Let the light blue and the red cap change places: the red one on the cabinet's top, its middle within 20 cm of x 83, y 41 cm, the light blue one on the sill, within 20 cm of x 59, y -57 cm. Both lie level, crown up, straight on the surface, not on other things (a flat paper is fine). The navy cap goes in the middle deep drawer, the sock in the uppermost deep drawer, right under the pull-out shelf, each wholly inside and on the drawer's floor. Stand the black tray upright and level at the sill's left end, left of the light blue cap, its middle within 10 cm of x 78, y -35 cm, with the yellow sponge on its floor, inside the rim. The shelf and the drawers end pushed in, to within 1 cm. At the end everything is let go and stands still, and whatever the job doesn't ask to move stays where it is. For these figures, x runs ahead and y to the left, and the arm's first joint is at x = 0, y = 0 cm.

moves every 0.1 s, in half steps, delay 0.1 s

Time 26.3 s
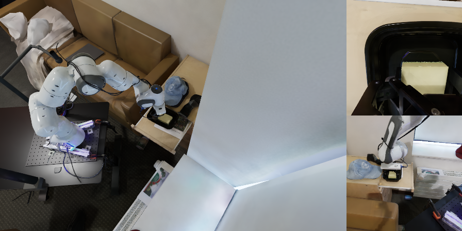C563 R477824411500600500550500586077e402674389

R498442498
R498416496
R492394492
R481402477498498500500
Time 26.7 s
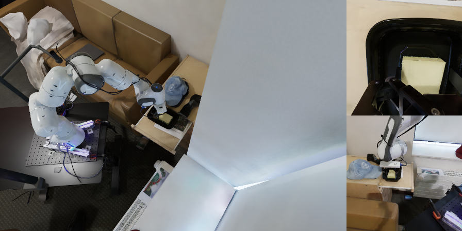C563 R480818413502600502550497586077e400671388

R470418463498498496500
R455446430501498486481
R448468406505496478481
R445482389507496472471
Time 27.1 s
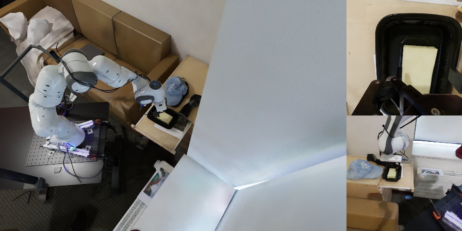C563 R481809408509600504549492587065e396664383

R441488385509496470481
R446494409507496476485
R453500434505496482494
R468512466502498490495
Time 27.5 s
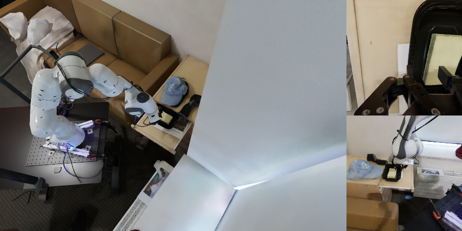C563 R477811394522597508546483587043e397661376

R480524489
R490536504
R498548508
R502548508
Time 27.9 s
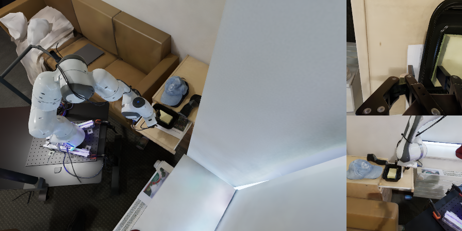C563 R475814391525597509545481587040e399662372

R508542506
R510532504
R508522502
R506512502500498498460
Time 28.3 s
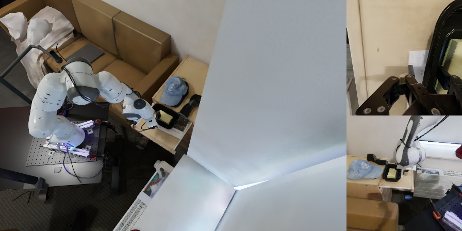C563 R476820391524597509545481587040e402666373

R502506502500498500460
R500502502500498500462
R500502502500498500472
R498500502500498500482
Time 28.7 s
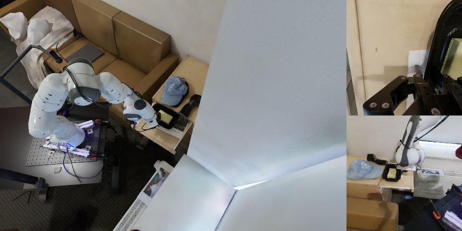C563 R477821391525596509545480587014e403667373

R494502502500498500487
R492504502500500502487
R492504502500500502487
R488482497
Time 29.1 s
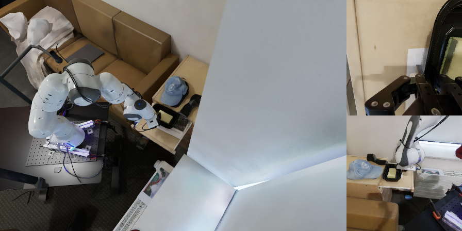C563 R477820391525596509545480587013e402667372

R484458491
R483434487
R477414481
R473412477500500502489
R475414477500500502489
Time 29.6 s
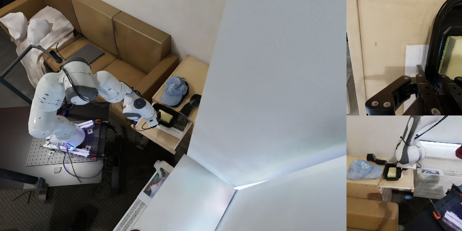C563 R477814391526596509544480587012e400663372

R477434481500500502489
R479454485
R480470489
R482478491
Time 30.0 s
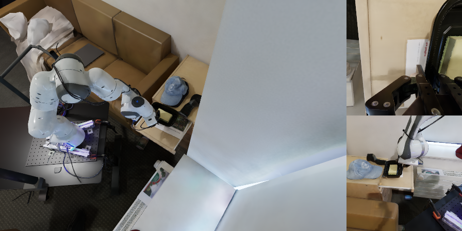C563 R476809389526596509544480588012e396658370

R486480493
R488478493
R490480494
R494482496
